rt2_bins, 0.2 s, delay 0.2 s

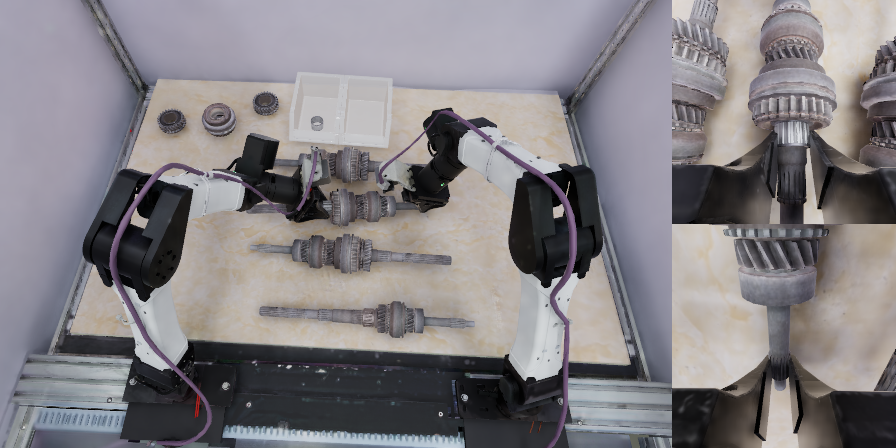R 399 -158 27, -3 36 -93, 99 12 2, 17. L 371 59 50, 13 -88 -47, -99 -15 1, 31. Camera -81 16 840, 46 2 -89, 4 -100 0

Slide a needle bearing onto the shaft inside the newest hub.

0 128 128 128 128 128 128 255 128 128 128 128 128 128 199
